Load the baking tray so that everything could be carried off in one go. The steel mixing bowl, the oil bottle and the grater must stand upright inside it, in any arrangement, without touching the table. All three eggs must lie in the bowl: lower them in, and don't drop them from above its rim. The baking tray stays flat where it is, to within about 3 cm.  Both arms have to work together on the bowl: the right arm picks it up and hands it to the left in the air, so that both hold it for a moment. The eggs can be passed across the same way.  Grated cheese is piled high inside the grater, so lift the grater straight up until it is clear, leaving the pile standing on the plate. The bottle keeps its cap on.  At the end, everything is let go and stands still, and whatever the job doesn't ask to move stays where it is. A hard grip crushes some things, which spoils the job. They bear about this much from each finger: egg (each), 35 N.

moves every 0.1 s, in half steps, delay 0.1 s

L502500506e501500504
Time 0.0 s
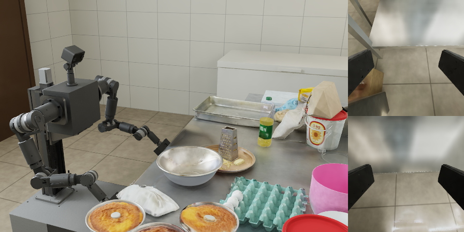C520 R454775605568568473463500407086e336734644 L509788799569568476466502406086e395737846 E500526

R505498507 L508498521502500499500e507498512
R505498507 L517496541503498501500e515496522
R504498505 L524492559503496503500e523492534
R504500505 L531486574505494502500e529488545
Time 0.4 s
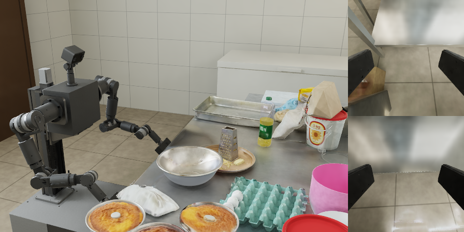C520 R454775605568568473463500407086e336734644 L512788807568570478468502405086e398735851 E500526

R502500506 L539476588505494502500e535482555
R501498504 L545464599505494502500e539476560
L551450609505492502500e544468567
L553434610504492501500e548460572
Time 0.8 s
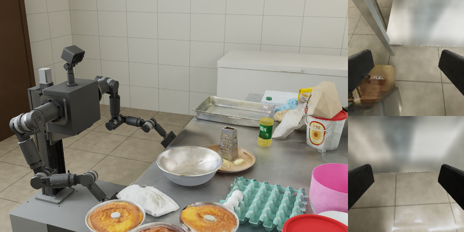C520 R454775605568568473463500407086e336734644 L521781828567573485474504404086e406730863 E500526

L553414609504494499500e548452574
L552396602501494497500e548442574
L552378596e548432574
L547362587501498496500e545424571
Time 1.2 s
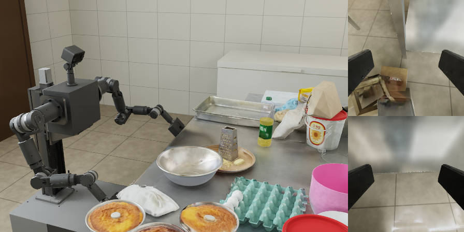C520 R454775605568568473463500407086e336734644 L533760850568573488478504402086e417718878 E500526

L539348573500500494500e540416568
L529338555499504492500e534410564
L517332541499506492500e528404558
L506330523501510491500e522402549
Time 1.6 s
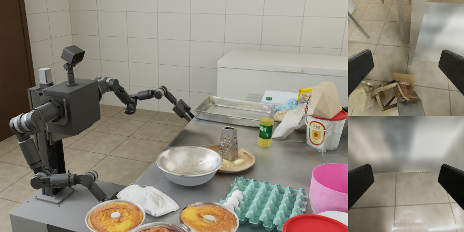C520 R454775605568568473463500407086e336734644 L539726863571569486478503403086e425699892 E500526

L495328508503512490500e516400543
L482336496503512490500e509400537
L474346486505514490500e502404529
L464358477507516491500e497410522
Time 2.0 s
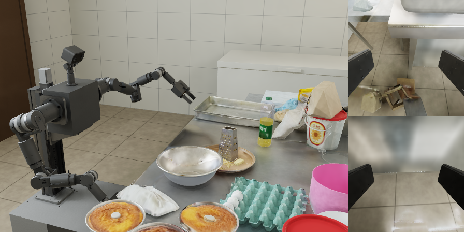C520 R454775605568568473463500407086e336734644 L536691863573565480469505405086e427679900 E500526

L457374471508518493500e495414517
L456390467506516493500e491422512
L456410467507514495500e490434508
L459428470509512495500e489444504
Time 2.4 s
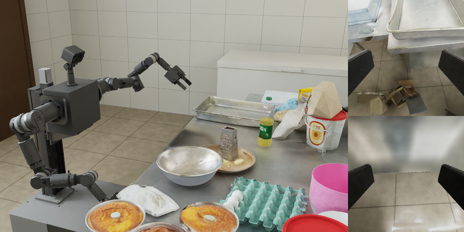C520 R454775605568568473463500407086e336734644 L526666856573563474459511410086e426662903 E500526

L466444476507510495500e489456504
L474466482506508498500e494468500
L485482488506506498500e498484501
L496494495e500492500
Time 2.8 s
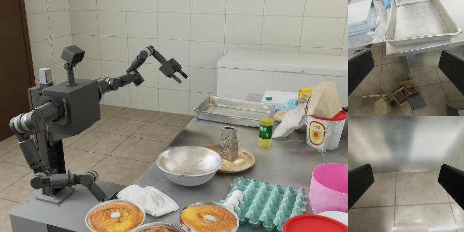C520 R454775605568568473463500407086e336734644 L520657852573562472454515413086e424655903 E500526

hold
hold
hold
hold
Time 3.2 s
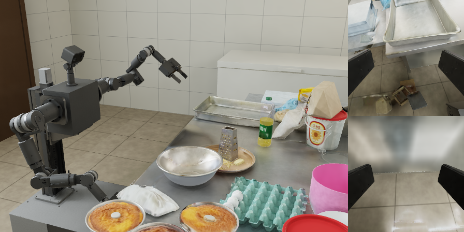C520 R454775605568568473463500407086e336734643 L520657852573562472453515413086e424654903 E500526

R501500496e499500496
R498498484497502499500e494500489
R492494467496502495500e486498480
R488490451493502494500e478496470
R487484435493504492500e474492458
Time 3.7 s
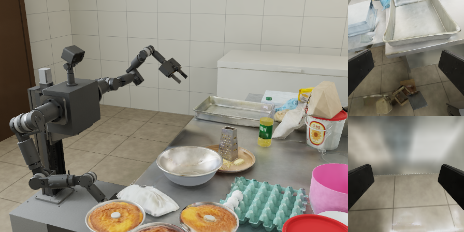C520 R453774599570565470462499408086e333733639 L520657852573562472453515413086e424654903 E500526

R482478421490504491500e468488448
R477472415490504489500e462482442
R473466408490502489500e458476437
R469458403488502490500e452468432
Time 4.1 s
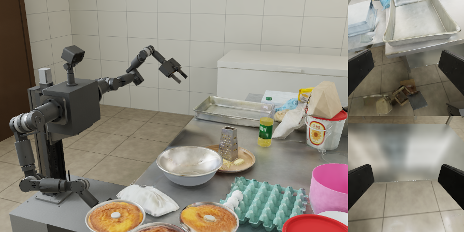C520 R449767581574556464459496409086e326729627 L520657852573562472453515413086e424654903 E500526

R464448400487500488500e448460427
R460440402485498488500e441450426
R457434407487496488500e442440428
R454426408487494488500e440428428
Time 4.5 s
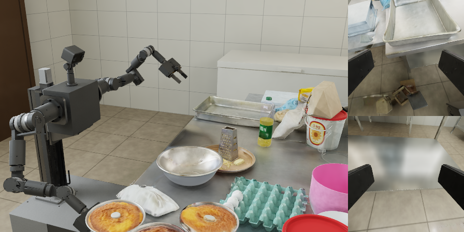C520 R441754561580545460460491409086e314718612 L520657852573562472453515413086e424654903 E500526

R454422421488492491500e441418432
R453414430487488494500e443408438
R452410439491488493500e443398444
R452408451492486496500e449388453
